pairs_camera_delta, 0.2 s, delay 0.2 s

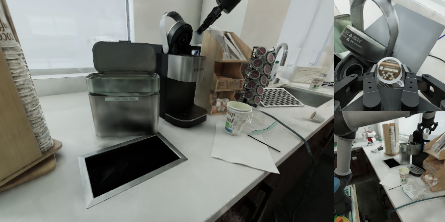R 142 -337 616, -66 62 42, 19 -40 90, 41. Camera 332, 5 -91 -42

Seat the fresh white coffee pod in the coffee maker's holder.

position x=+31 y=+29 z=-49 rotation rx=-0.7 ry=+24.3 rz=+11.1 grip=-40
